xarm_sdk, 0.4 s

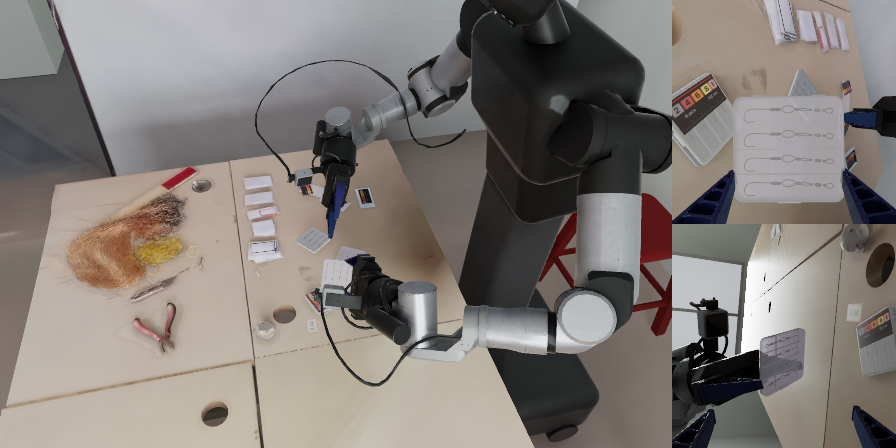R 389 -53 141, 34 92 -20, 11 -25 -96, 85. L 388 81 113, 30 -83 -48, -22 -54 81, 67. Camera 562 807 1014, -15 -70 -70, -98 21 0
right.set_servo_cartesian([388.8, -53.0, 140.6, -101.8, -10.8, -17.9])
right.set_gripper_position(697)
left.set_servo_cartesian([387.7, 81.2, 112.7, 120.4, -20.1, 8.7])
left.set_gripper_position(551)

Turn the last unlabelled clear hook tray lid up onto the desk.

right.set_servo_cartesian([380.2, -36.2, 156.6, -91.0, -1.0, -24.5])
right.set_gripper_position(707)
left.set_servo_cartesian([374.9, 40.2, 144.2, 98.6, -7.1, 21.5])
left.set_gripper_position(447)
